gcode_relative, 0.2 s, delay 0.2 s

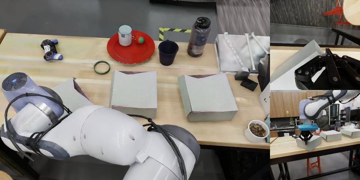R 517 376 79, 7 5 -100, 32 94 7, 0. Camera 5 175 941, 55 -19 -81, -32 -95 0

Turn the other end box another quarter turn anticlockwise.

G91 G1 X-12.7 Y-17.3 Z0.2 A-0.3 B0.9 C0.0 S0.0
